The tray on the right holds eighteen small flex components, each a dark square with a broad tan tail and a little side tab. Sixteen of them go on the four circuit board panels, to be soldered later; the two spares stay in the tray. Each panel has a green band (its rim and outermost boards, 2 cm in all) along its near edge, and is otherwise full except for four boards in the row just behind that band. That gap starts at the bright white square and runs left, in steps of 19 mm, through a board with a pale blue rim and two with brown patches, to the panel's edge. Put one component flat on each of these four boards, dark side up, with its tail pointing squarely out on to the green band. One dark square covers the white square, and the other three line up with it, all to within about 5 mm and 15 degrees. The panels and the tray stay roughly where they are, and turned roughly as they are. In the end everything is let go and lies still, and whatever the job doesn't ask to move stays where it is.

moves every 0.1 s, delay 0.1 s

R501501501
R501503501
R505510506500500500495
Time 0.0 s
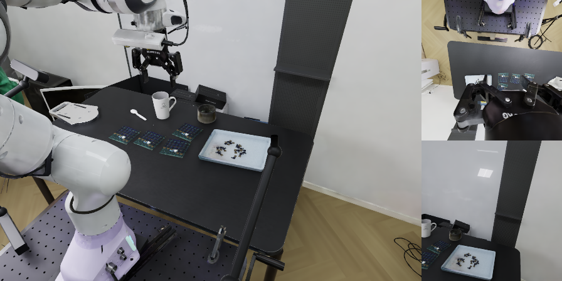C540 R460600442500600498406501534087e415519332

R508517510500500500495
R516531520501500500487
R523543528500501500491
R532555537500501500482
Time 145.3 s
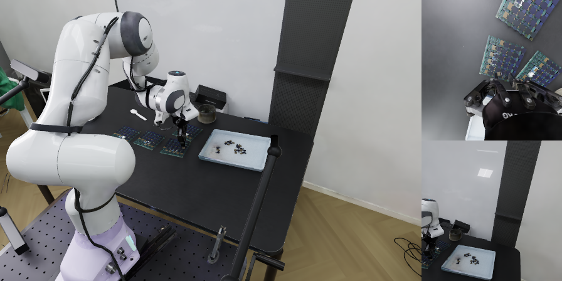C540 R465706503500600500504500600034e435557429

R499498499
R499498499
R499498499
R500505499500499500500e501503501
R500517499500497500500e503512506
R501523499500497500500e504516508
R502522499e504516508
R503517501
R502511503
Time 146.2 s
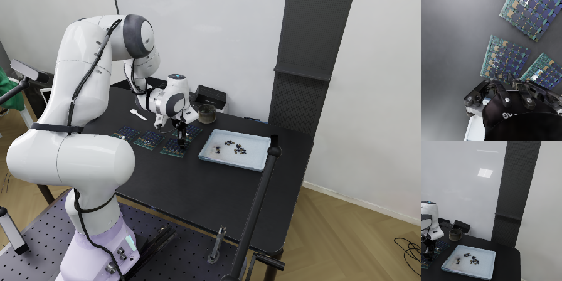C540 R465709501499600499501501600034e436558429

R502506504
R502505504
R502505503
R502505502
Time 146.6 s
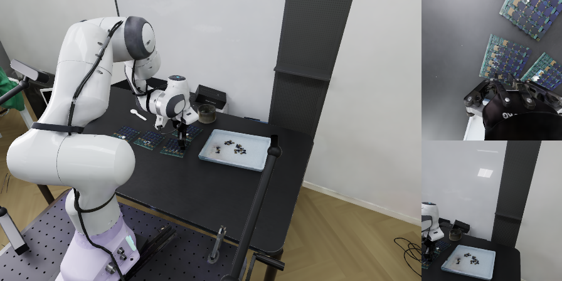C540 R465710502500600500501500600034e436559430

R501504501
R501503501
R500503500
R500503500
R500502500
R500502500
R500502500
R500502500
R500502500
R500502500
R500502500
R500501499500500500465
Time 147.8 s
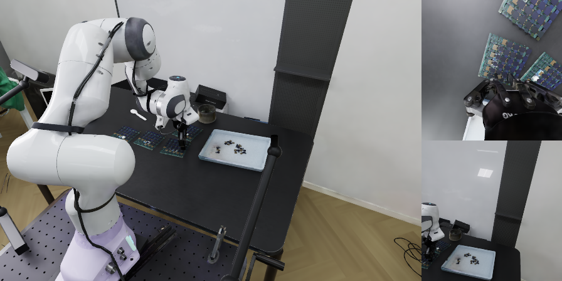C540 R465711502500600500501500600034e436560430

R500500499500500500465
R500500499500500500468
R499498497500500500476
R499497497500500500476
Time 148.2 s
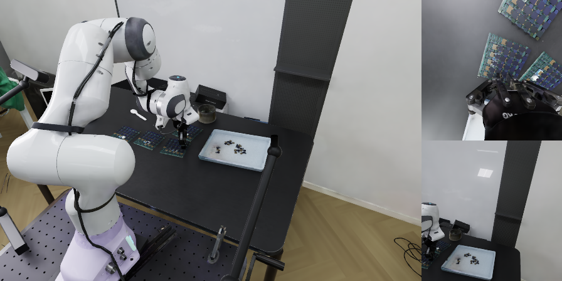C540 R466711503500600500501500600023e436560430

R499498497500500500476
R499498497
R499498497
R499498497
R499498497
R499498497
R499498497
R499498497
R499497497
R499497497
R499498497
R499497497
R499491497
R499485497
R499473497
R499462497
R497460496
R494462493498502500490
R481470488497507501490
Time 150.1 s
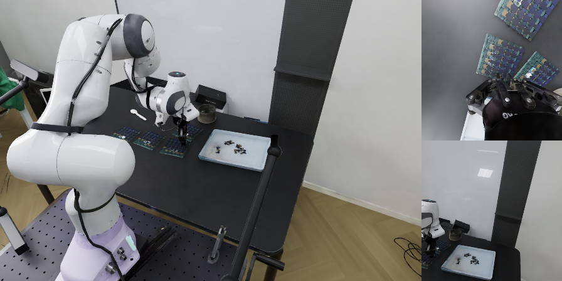C540 R466706505500600502500498600023e436557429

R470478485497512501490
R454483483497517501490
R443485482497522501490
R444489484498522500490
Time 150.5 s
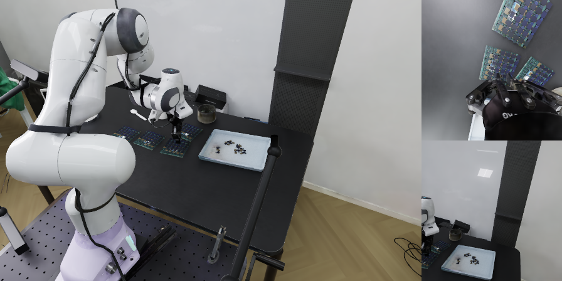C540 R458703503500600501509499600023e432554427

R450492486499521500490
R467498489499516500490
R482503491500513500490
R495504494500509500490
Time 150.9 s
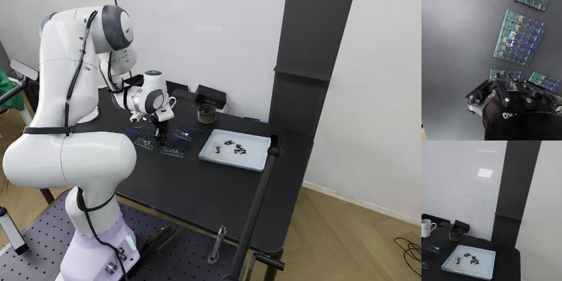C540 R442705501500600500525500597023e423553427

R501506496500507500490
R501504498500505500490
R500501499500504500490
R499498501500504500490
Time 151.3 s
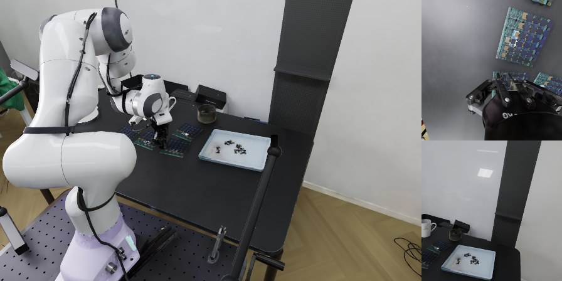C540 R442708499500600499528500596023e422555428

R498497502500504501490
R498495503501504501490
R498495504501504501490
R498494503501504501490
